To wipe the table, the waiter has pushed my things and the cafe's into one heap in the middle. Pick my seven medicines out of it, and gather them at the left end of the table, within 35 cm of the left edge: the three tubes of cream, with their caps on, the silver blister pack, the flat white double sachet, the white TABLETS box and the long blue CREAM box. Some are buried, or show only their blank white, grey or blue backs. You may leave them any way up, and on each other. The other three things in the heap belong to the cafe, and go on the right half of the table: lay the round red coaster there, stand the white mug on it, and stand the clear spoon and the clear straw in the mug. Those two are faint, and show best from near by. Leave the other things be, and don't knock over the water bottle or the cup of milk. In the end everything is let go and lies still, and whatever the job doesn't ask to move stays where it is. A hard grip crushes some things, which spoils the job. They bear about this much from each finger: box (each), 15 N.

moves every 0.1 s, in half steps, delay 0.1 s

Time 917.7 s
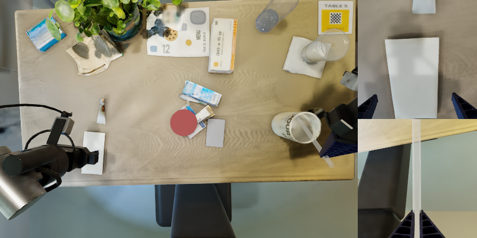C593 R572605225482579441597504476008e613543215 L420660219501600504599500488083e385550181

R536498499486502498500
R529498498488500498500
R523498497490500499500
R520498499492500497500
R516498498494500499500
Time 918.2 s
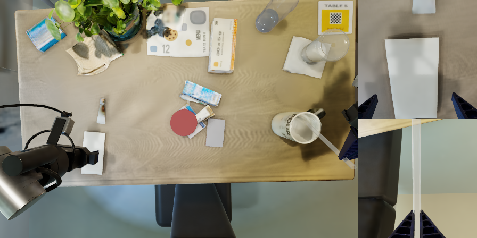C593 R580604224482571432597502476008e609535218 L420660219501600504599500488083e385550181

R514498500494500499500
R516500498494500499500
R516500498494500499500
R512500500
R506500501
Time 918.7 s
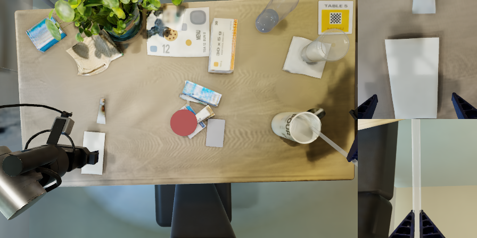C593 R583603223481567429597501476008e606533220 L420660219501600504599500488083e385550181

hold
hold
hold
R499530504502500498500
R497558506506498497500
R500572500
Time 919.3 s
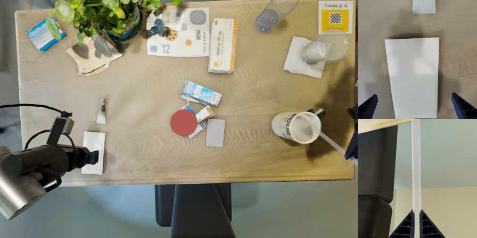C593 R583607224482569430597500476008e605534221 L420660219501600504599500488083e385550181

R500572498
R502564498e499554506
R502562498e500556502
R496558499
R498554500
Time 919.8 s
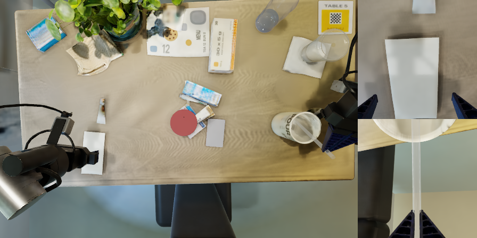C593 R584624224483570430597500477008e604544223 L420660219501600504599500488083e385550181

R500538500
R502532500
R502530500
R502526498
R502522498
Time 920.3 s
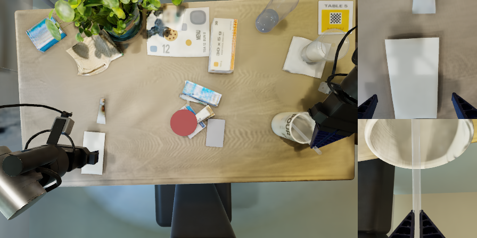C593 R583633224483570430597500476008e601551225 L420660219501600504599500488083e385550181

R502520498
R502512498
R502512498
R502516500
R502518498
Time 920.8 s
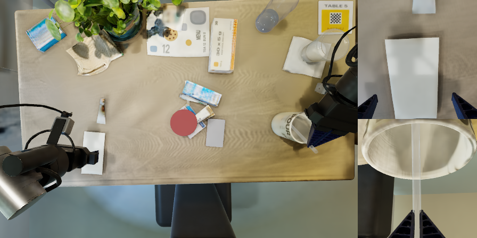C593 R583636224483570430597500476008e600553225 L420660219501600504599500488083e385550181

R502514498
R502508498500502500524
R502504498500500500524
R502502500500500500515
hold
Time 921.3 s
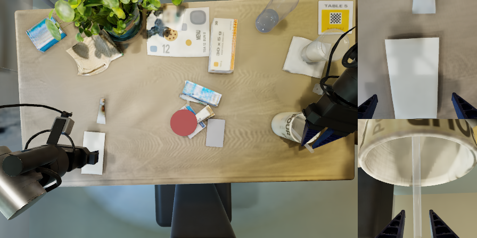C593 R583638224483570430597500476030e599554225 L420660219501600504599500488083e385550181

hold
hold
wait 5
R503470510
R507438523
R495416542504500499500
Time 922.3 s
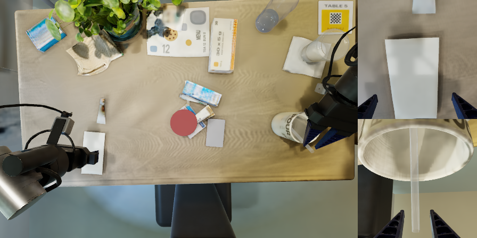C593 R584634225483569429597500476031e599553225 L420660219501600504599500488083e385550181

R482410546508500499500
R455454533512498498540
R437498516513498496540
R427514507512496498540
R453508506508498499538
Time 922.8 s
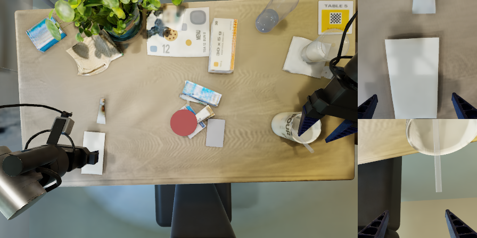C593 R575623232486575435597498476071e598544227 L420660219501600504599500488083e385550181

R455508504508496499526
R441516506513498496510
R429518505513496496500
R455510502508496499500
R455512504508496499500e489506505
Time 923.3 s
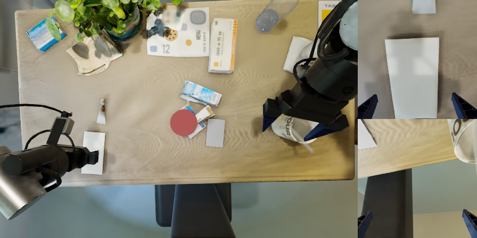C593 R561627233490581442597497478102e595542229 L420660219501600504599500488083e385550181

R442520509513498496500e483510510
R427522503512496498500
R456512500508498499500
R455512504508498497500
R442522509513498496500
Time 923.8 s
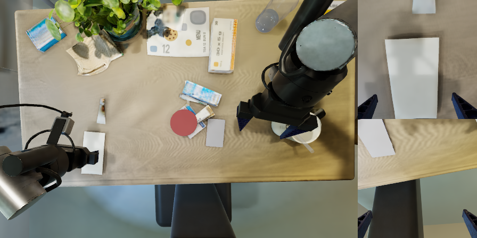C593 R548632234493586449598495479102e590543231 L420660219501600504599500488083e385550181

R431524503513496496500
R459514503508498497500
R459516503508498497500
R447526507511500495500
R433528503513496496500e450520512
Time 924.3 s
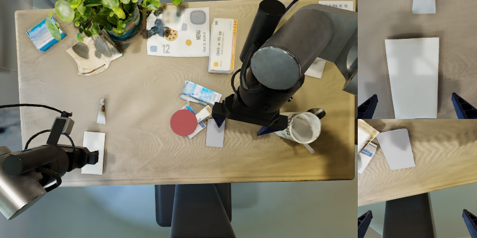C593 R535638235498590457598493480102e581545234 L420660219501600504599500488083e385550181

R461516507508498497500
R455516502506498499500
R445528507511500495500
R433532503513498496500
R463518507508500497500
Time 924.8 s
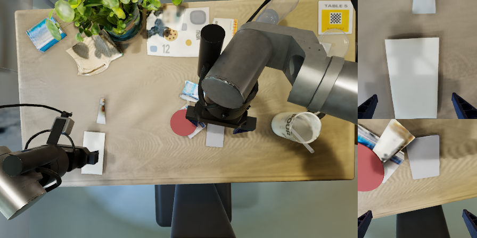C593 R521645236502594465598491481102e569549236 L420660219501600504599500488083e385550181

R463518507508500497500
R452526510513500496500
R445524503511498495500
R459518507509500495500
R467516508508500497500e469518494
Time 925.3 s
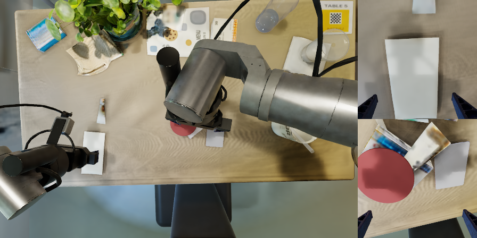C593 R509651237506596473597488481102e557552236 L420660219501600504599500488083e385550181

R473512509506500499500e478518495
R476510501504500501500
R482508502
R484506502502500498500
R487506504
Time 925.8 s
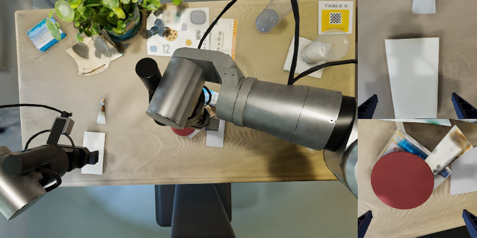C593 R503654238508597478597488481102e550555235 L420660219501600504599500488083e385550181

R490506503504500499500
R490506503
R486504500
R492502503
R498500504
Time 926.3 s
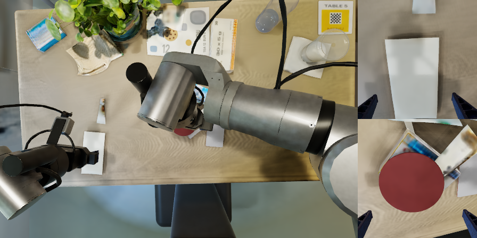C593 R500656238509598480597487481102e546556234 L420660219501600504599500488083e385550181

hold
hold
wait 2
R499524504502500498500
R497548508
R500552502
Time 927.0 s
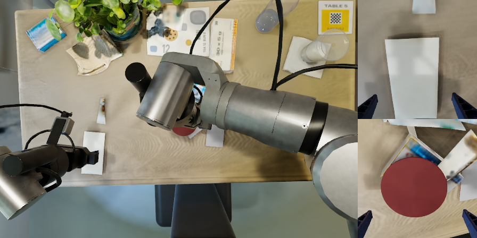C593 R500659239509598481597487481102e545558233 L420660219501600504599500488083e385550181

R504544501
R504530499
R502522496
R500512498500502500460e503518494
R500504498500502500460e504514497
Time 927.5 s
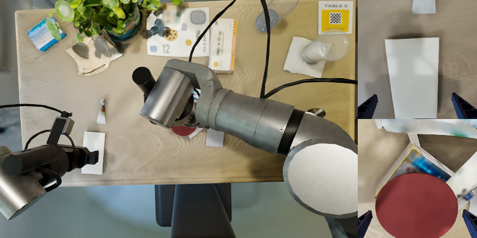C593 R500667239510598481597487481096e542564231 L420660219501600504599500488083e385550181

R498500498500502500460
R502500502500500500460
R500500500500500500460
R500486500
R500472500
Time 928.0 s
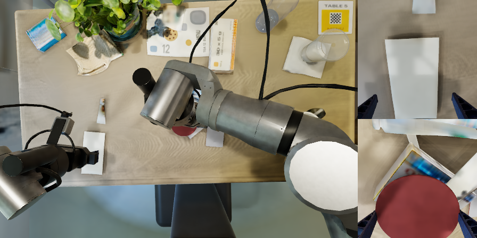C593 R500667238510598481597486480090e543565231 L420660219501600504599500488083e385550181

R499452504
R498440502
R498460502
R498486502
hold
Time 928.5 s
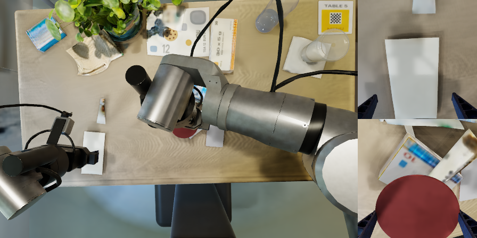C593 R500658238510598481597487480089e547559233 L420660219501600504599500488083e385550181

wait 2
R526498513504502501490
R555498523506502503490
R550502521
R547504514504502501490
R556502519508504503490
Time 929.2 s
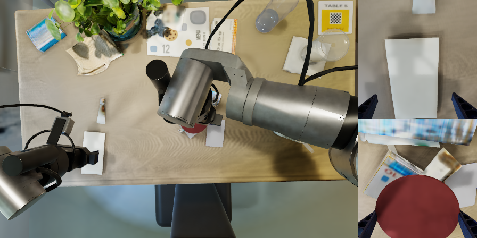C593 R509657242508598484597488478089e555557235 L420660219501600504599500488083e385550181

R571502525508504501490
R541504509
R541504511504500501490e543504497
R556502519506502503490e559500496
R568500523506506503490
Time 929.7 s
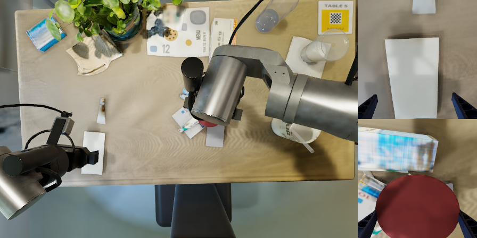C593 R523657248507599490596491475089e568554236 L420660219501600504599500488083e385550181

R537502513
R541504511504500501490
R556502519506500503490
R573502526508504501490
R541504513
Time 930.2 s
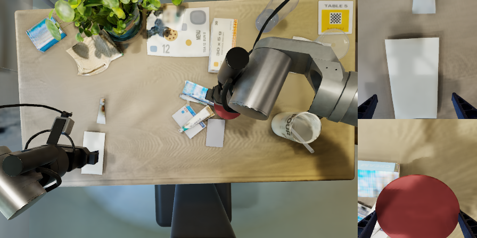C593 R537657254504600495596494472089e581552234 L420660219501600504599500488083e385550181

R539504511504502501490
R554502519506502503490
R574502524506504501490e555504477
R543504512e534508484
R537508513504502502490
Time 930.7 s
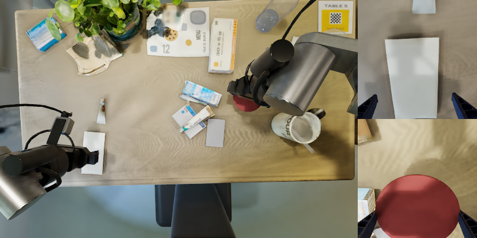C593 R550657259504600500595497470089e592550230 L420660219501600504599500488083e385550181

R552514523508502503490
R571516525508504501490
R543512512
R524532505
R513548506
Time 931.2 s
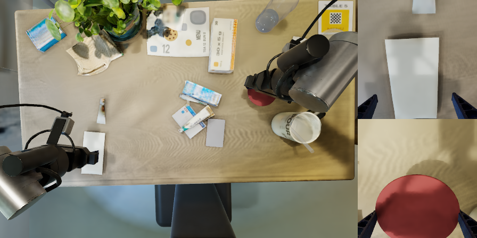C593 R561660264502600505595500468089e598551226 L420660219501600504599500488083e385550181

R518550502500502500490
R516540504
R510524499
R504520499
R500522500
